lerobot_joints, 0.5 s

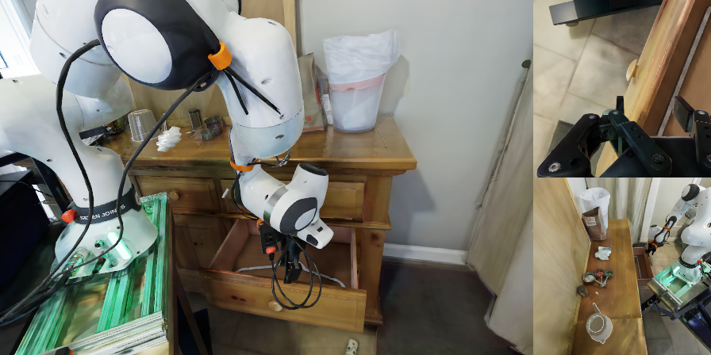R joints -47 58 23 -126 -60 155 41, 370 -67 -254, -24 11 -96, 21 98 5, 57. Camera 208 -583 347, 24 85 -46, 94 -32 -11
{"j1.pos": -47.0, "j2.pos": 57.7, "j3.pos": 22.7, "j4.pos": -126.2, "j5.pos": -59.8, "j6.pos": 154.9, "j7.pos": 40.7, "grip.pos": 65}

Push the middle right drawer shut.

{"j1.pos": -73.5, "j2.pos": 79.0, "j3.pos": 28.8, "j4.pos": -113.7, "j5.pos": -54.7, "j6.pos": 157.6, "j7.pos": -16.4, "grip.pos": 80}
